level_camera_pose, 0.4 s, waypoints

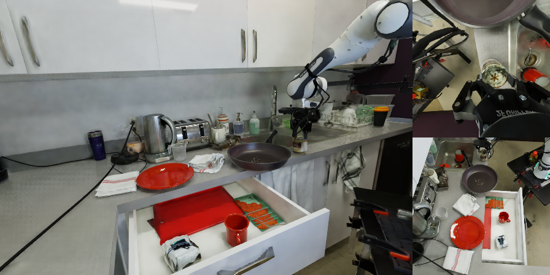R 507 293 978, 1 100 -5, -23 5 97, 70. Camera 381, -2 25 97, 100 7 0
R627573495501600495477505597070

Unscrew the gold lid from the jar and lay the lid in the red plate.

R626574498500600500478500598030
